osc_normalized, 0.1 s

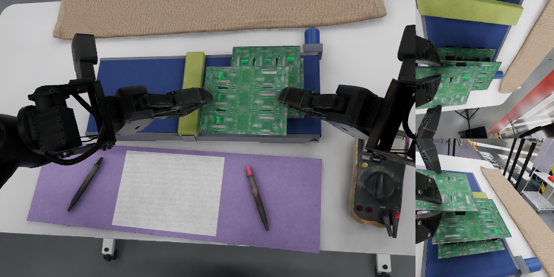R 449 -212 154, 44 70 -57, -2 -62 -78, 13. L 451 -72 152, 40 -72 -56, -1 -62 79, 15. Camera 156 -200 752, 34 18 -92, 7 -98 -17

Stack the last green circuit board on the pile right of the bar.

[0.068, -0.040, 0.002, 0.000, 0.000, 0.000, 1.00, 0.067, -0.040, -0.001, 0.003, -0.006, 0.009, 1.00]
